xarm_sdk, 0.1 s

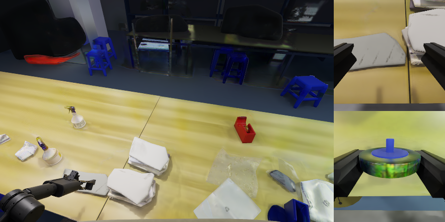R 171 -541 31, 0 0 -100, -29 -96 0, 59. L 493 406 188, 57 -15 -81, -26 -97 0, 78. Base. Camera 118 1 962, 76 0 -66, -1 -100 -1
right.set_servo_cartesian([170.7, -541.2, 31.0, -180.0, 0.0, -16.6])
right.set_gripper_position(651)
left.set_servo_cartesian([493.0, 406.2, 187.6, -179.9, -36.0, -15.3])
left.set_gripper_position(850)
base.move(0.0, 0.0, 0.0)

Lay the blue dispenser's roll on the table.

right.set_servo_cartesian([170.5, -542.3, 25.8, -179.8, 0.0, -16.8])
right.set_gripper_position(568)
left.set_servo_cartesian([492.8, 406.3, 187.4, -179.9, -36.0, -15.3])
